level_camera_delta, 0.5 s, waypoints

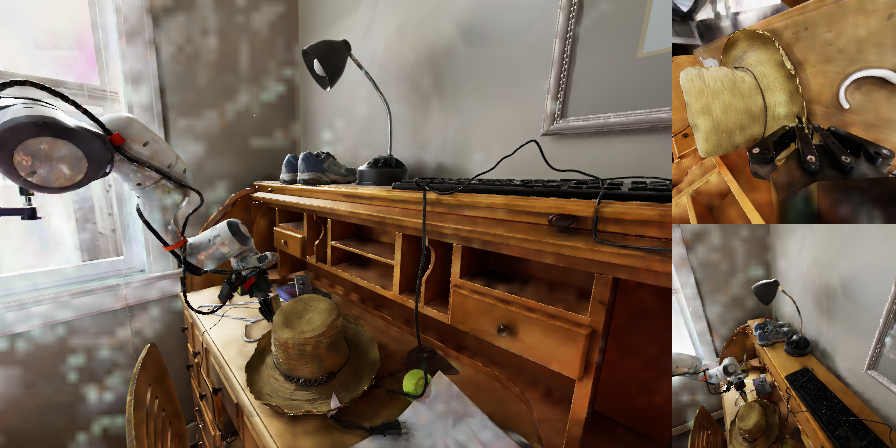R -149 419 690, 53 75 -40, -43 64 63, 5. Camera 458, 0 18 98, 100 -1 0

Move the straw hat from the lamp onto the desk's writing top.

R498501497499502501495
